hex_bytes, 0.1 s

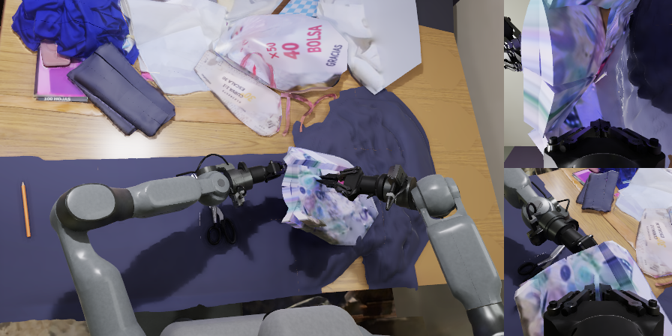R 464 979 321, -60 74 28, 43 0 90, 10. L 439 1061 389, 95 4 31, -3 100 -1, 0. Camera 1222, 25 92 31, 96 -26 0

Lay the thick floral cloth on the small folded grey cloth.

800800800800800800FFF7F77F7802800800800FFF
